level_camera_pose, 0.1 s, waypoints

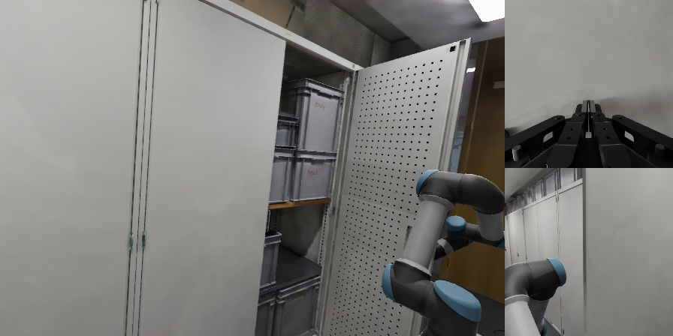R 873 517 1201, -82 57 4, 57 82 -3, 1. Camera 638, 1 9 100, 100 -10 0
R718629550418557504557582497001

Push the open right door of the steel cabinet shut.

R710629547418557508557582495000
